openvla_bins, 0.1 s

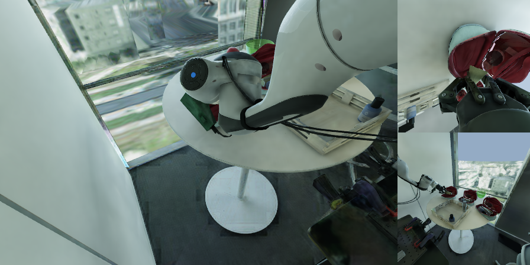R 102 -131 722, 32 -2 95, -63 -75 20, 36. Camera 500, -8 -71 -70

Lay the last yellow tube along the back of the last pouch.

129 130 129 128 128 128 1
